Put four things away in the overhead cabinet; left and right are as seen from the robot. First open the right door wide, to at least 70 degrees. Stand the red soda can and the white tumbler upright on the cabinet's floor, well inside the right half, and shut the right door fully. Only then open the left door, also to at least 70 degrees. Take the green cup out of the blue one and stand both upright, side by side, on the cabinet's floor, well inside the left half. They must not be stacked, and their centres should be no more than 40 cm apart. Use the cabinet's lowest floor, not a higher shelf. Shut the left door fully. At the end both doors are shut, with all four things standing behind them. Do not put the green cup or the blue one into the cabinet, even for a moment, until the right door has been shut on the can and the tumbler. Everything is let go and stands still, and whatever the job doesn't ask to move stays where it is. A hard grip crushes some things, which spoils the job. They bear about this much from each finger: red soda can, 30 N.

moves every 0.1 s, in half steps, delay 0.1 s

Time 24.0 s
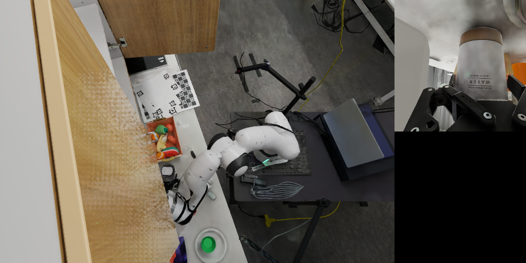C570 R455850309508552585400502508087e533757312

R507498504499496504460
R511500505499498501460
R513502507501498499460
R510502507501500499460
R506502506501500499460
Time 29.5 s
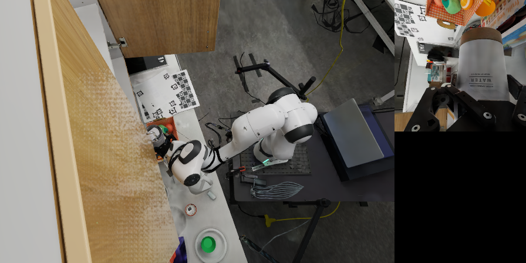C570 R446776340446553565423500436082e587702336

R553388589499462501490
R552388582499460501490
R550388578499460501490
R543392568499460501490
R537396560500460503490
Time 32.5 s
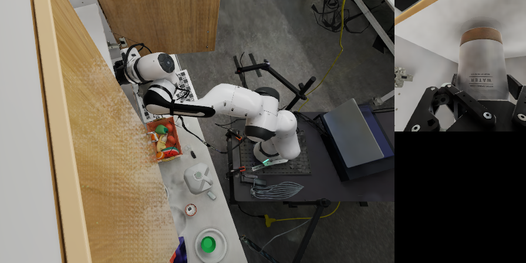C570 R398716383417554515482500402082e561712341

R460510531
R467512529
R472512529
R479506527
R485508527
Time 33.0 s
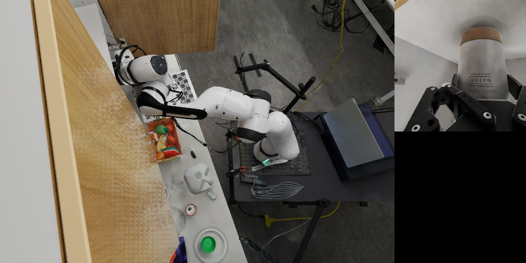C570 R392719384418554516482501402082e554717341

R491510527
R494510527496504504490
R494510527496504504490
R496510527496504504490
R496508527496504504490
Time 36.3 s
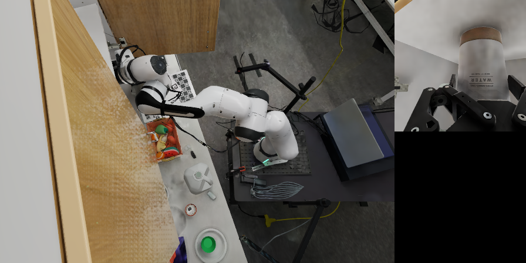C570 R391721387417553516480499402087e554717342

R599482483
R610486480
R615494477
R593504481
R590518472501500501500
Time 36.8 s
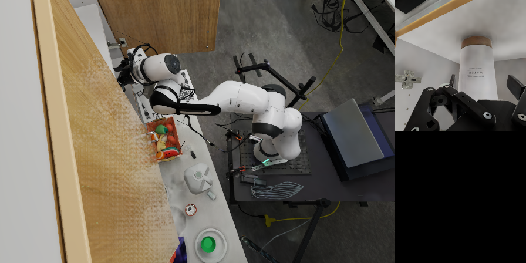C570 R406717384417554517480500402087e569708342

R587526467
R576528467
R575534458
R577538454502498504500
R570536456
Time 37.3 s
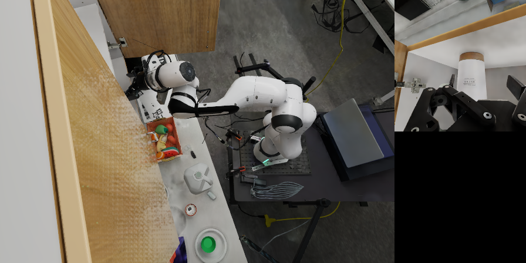C570 R419721379418555518479502402087e585702346

R568540449
R569542447502498504500
R571546446503498506500
R571550446503498506500
R569552444503498506500
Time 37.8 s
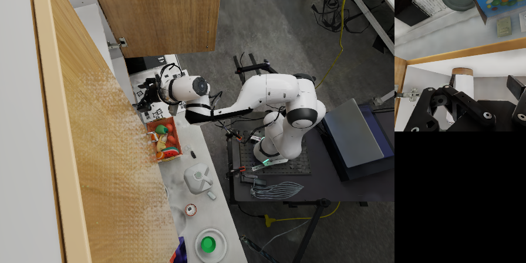C570 R430730369419555519480504402087e597700350

R568554446503500506500
R550538462500500506500
R549538463500500506500
R548540461500500506500
R553546453502500507500
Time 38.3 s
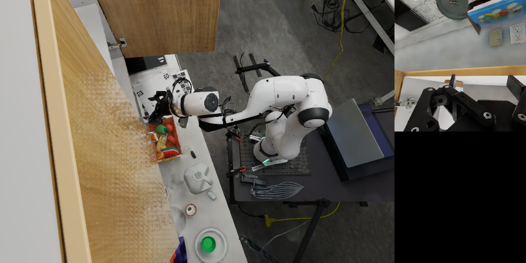C570 R440739359419555519480505402087e606700350

R543536464500500506500
R543538461
R544538459500500506500
R550546451502498507500
R540534464
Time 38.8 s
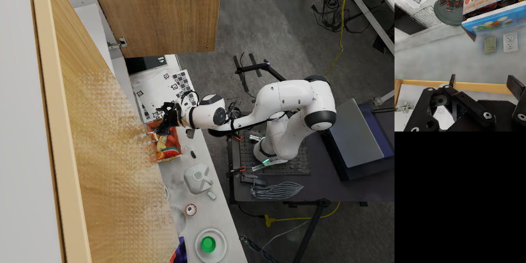C570 R447748350418554520480507402087e612700347

R543536461
R544536456
R548542446
R539532459
R540532458
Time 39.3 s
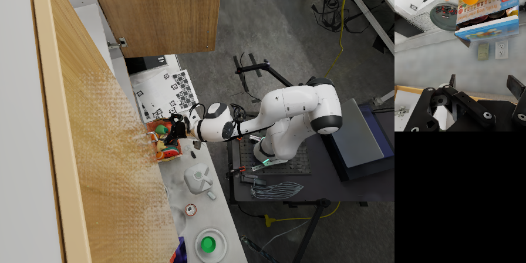C570 R455756340418553520481508402087e616700344

R541532456
R547538448
R537530461
R540530461
R540530458
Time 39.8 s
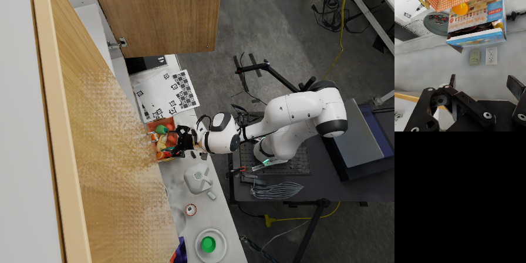C570 R462764329417553518482507402087e620701341

R545534449e532508469
R534524464e526508472
R536524462502502504500
R536526459502502507500
R541532448500502506500
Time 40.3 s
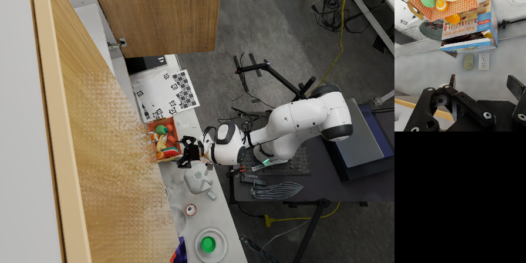C570 R468770318417553518483507402087e624702337

R533524462500502506500
R533524460499502507500
R533524454499502507500
R535530442499500507500
R529520455497500506500
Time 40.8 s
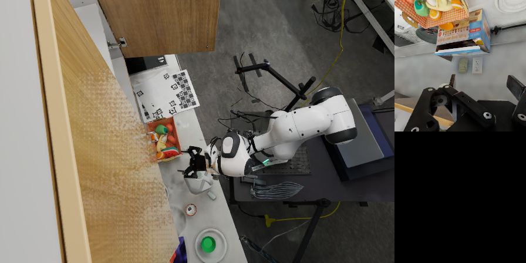C570 R475778308417552518483507402087e626703335

R528522453497500506500
R531524447497498509500
R535530434497498509500
R528522447496498507500
R525526444496498507500
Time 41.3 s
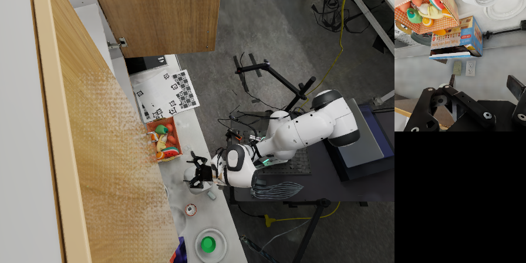C570 R481784297415550517484507402087e627703332

R525530441496496507500
R528540430496496507500
R521532443494496506500
R520538439494496506500
R518544434494496506500
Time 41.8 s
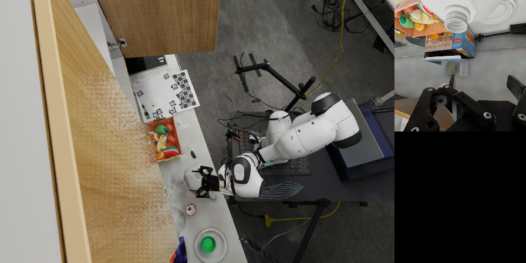C570 R487790287413547516485506401087e627704330

R521554426494496506500
R514542436494496503500
R512546435492496503500
R509548429492496503500
R512558420493494504500
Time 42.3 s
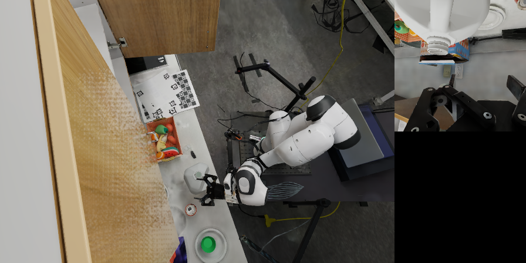C570 R493798278411544515486505401087e623703328

R508548430492494503500
R507554429490496502500
R505562431490498502500
R508574425490498502500
R504562435490498499500
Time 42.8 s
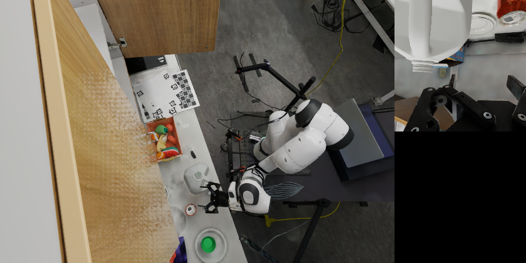C570 R497807270409540514487505401087e612702326

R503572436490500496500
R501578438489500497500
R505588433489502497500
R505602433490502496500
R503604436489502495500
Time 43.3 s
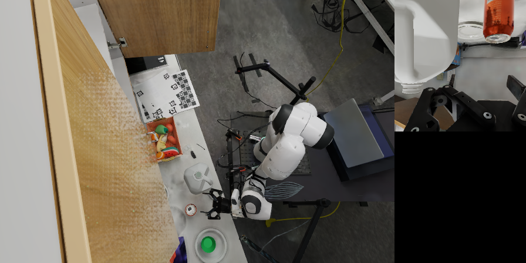C570 R500818263408537514487504401087e591703324

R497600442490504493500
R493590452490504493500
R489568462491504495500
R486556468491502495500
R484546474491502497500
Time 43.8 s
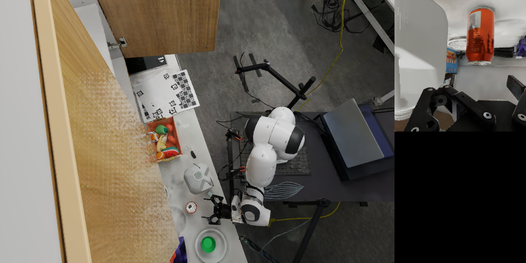C570 R502831257409538515485503401087e569711320

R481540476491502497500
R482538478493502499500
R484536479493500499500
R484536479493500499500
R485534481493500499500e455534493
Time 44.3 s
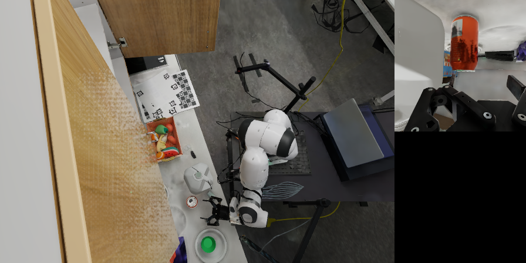C570 R500836256409538515484502401087e563715318

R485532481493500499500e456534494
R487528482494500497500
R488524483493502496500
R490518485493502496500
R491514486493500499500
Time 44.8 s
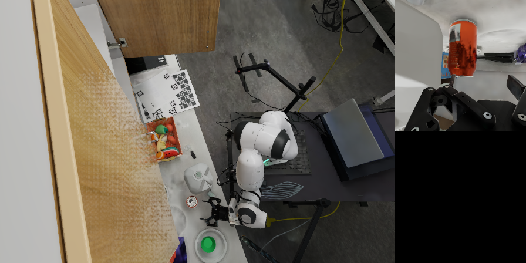C570 R499839255409538516484502401087e559718317

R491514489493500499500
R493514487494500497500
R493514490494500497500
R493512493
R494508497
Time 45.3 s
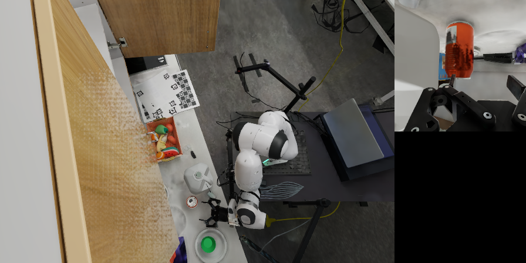C570 R499840254409539515484500401087e558719317

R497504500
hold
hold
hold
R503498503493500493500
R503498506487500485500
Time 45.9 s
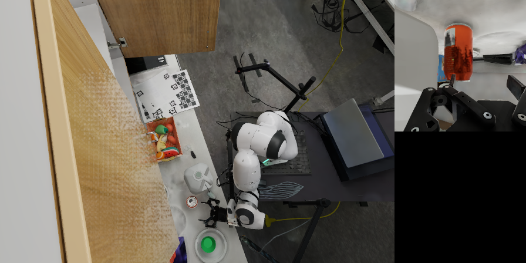C570 R498841254409540515484499401087e557720318

R505496513480502475500
R505488518472504468500
R508480527471508464500
R512478534472510463500
R514476535474514464500
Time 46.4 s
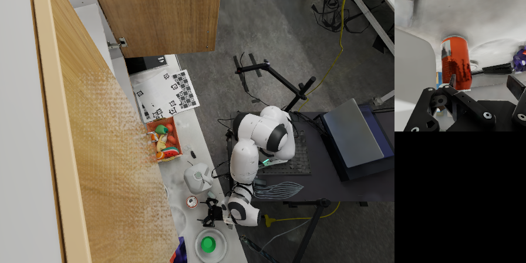C570 R497843254419558509480487403087e558716326

R514476535475516462500
R512478531479520464500e553464537
R509478528482524464500e542472531
R503480523486528465500
R499480516488532466500
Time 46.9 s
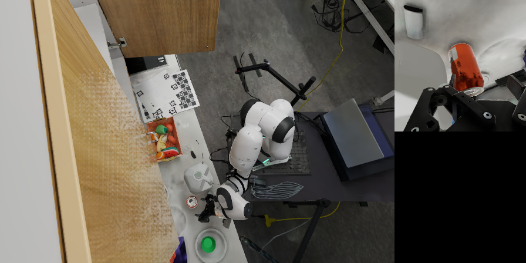C570 R497842259438578507461477411087e565710334

R495478509489536471500
R493478502491538472500
R493480499494542472500
R493482499498544473500
R494484497501546473500
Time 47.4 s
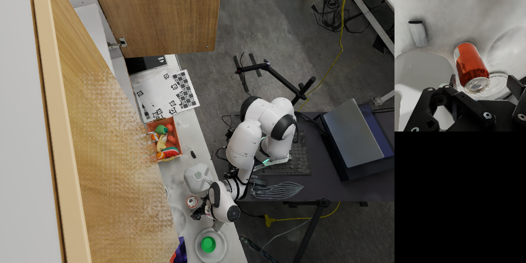C570 R494838261455588514435479427087e564710337

R497486494501546473500
R500486489504546476500
R500484486506548476500e457532476
R501484484509550479500
R502484483514552480500
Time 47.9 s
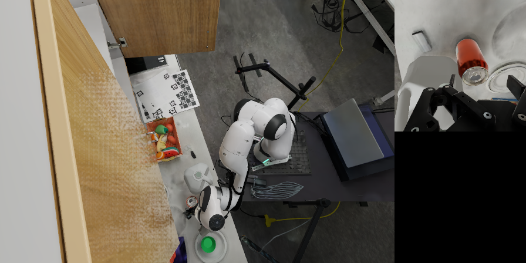C570 R490834262472593526414488450087e558714337

R504494484515546484500
R505504489515540484500
R511512491512526487500
R514512491508516488500e479522472
R517508494504510490500
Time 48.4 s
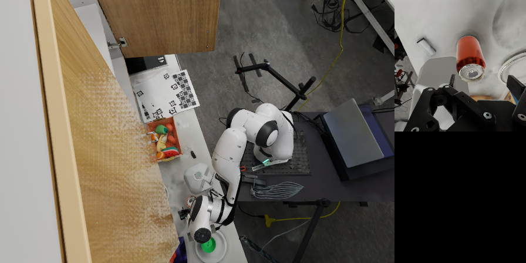C570 R488833261484591537405495470087e552720331

R518500495504506493500
R520496497504504493500
R523494497504504493500
R517496497503502494500
R510498498
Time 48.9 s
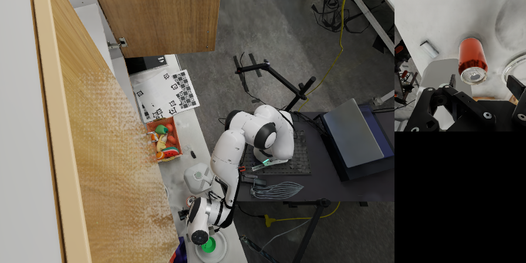C570 R489834260488591539404499473087e550721329

R504498501
R502500504
R499500504
hold
hold
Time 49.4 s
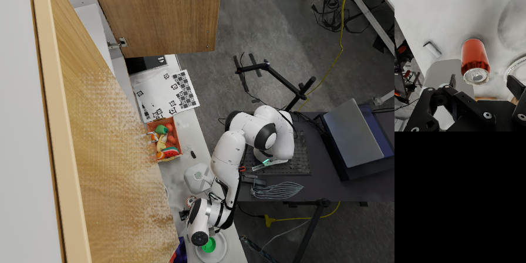C570 R490834260489591539403500474087e550722329

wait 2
R499524510503498500500
R499548518
R500550517
R498560517e490512490
R493558513e493510490
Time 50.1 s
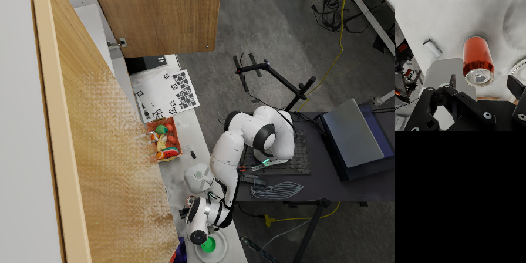C570 R490838263491591541403502475087e549722328

R492556512500496506500
R493546507497496506500
R494540503497496506500
R496536502497498506500
R496534502497498506500
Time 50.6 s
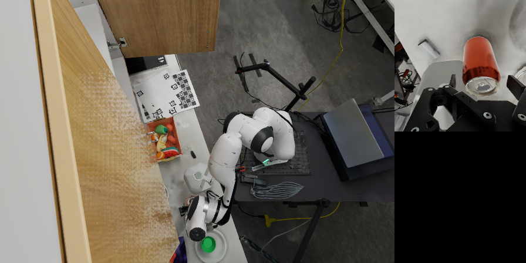C570 R489844266491590542403503474087e548724327

R496532499497498506500e501500490
R496532499494498506500e504500490
R499532499496498504500
R501524499496498504500
R503520500
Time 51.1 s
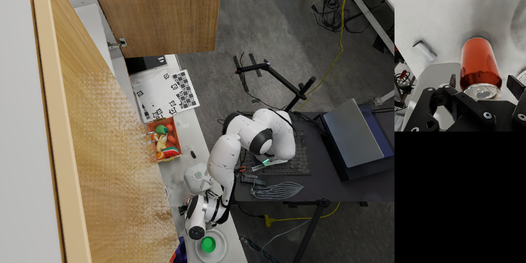C570 R488848267491590542403502474087e548725326

R503518497
R504516496
R504514496
R504514496
R504514496496498504479
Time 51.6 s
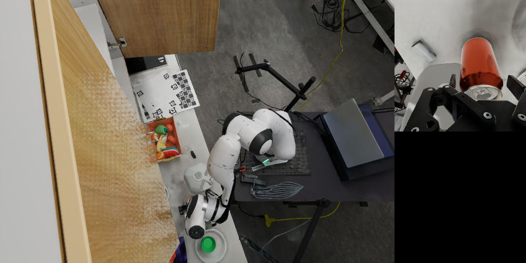C570 R488849268491590542403502474087e548725326

R503510497499498504479
R500506500499500504481
R500502500500500503490
hold
hold
